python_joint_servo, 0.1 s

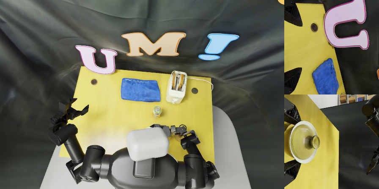R joints 8 -31 24 -86 -11 -23 73, 217 -31 72, -14 96 -24, 99 14 -2, 76. L joints 12 15 46 -132 -17 54 -80, 381 442 250, 76 -32 -56, -39 -92 -1, 92. Camera 60 15 1384, 34 2 -94, 8 -100 1
right.servo_j([0.133, -0.541, 0.422, -1.499, -0.193, -0.403, 1.268])
right.gripper.move(0.076)
left.servo_j([0.202, 0.267, 0.798, -2.305, -0.292, 0.941, -1.401])
left.gripper.move(0.092)

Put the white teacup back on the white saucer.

right.servo_j([0.054, -0.533, 0.532, -1.526, -0.152, -0.370, 1.280])
right.gripper.move(0.066)
